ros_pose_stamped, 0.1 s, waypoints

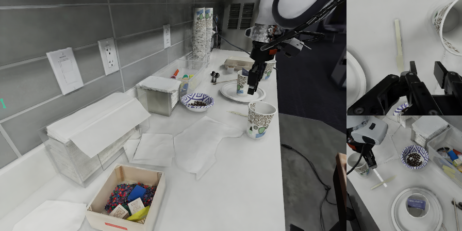R 471 -151 140, 1 1 -100, 8 100 1, 32. Camera 402 504 413, 45 -71 -54, -85 -53 -1
pose: {position: {x: 0.4709, y: -0.1509, z: 0.1395}, orientation: {x: 0.040, y: 0.999, z: 0.004, w: 0.006}}
gripper: {position: 0.0322}

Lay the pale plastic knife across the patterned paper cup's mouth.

pose: {position: {x: 0.4797, y: -0.1865, z: 0.0755}, orientation: {x: 0.000, y: 1.000, z: 0.000, w: -0.001}}
gripper: {position: 0.0318}
